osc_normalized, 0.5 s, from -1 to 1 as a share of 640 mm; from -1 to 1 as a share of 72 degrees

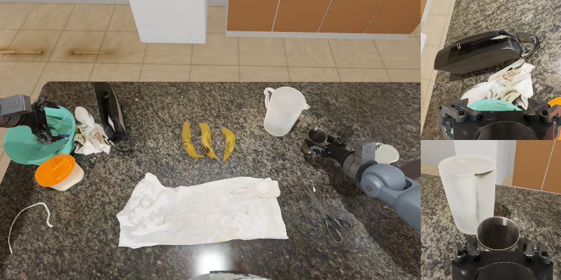R 562 -351 94, 78 26 -57, 31 -95 -1, 66. L 564 536 185, 43 -15 -89, -89 -22 -39, 103. Camera 109 31 889, 49 0 -87, 0 -100 0

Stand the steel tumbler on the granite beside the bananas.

[-0.038, 0.090, -0.006, 0.011, 0.025, 0.097, 0.00, 0.000, 0.000, 0.000, 0.000, 0.000, 0.000, -1.00]
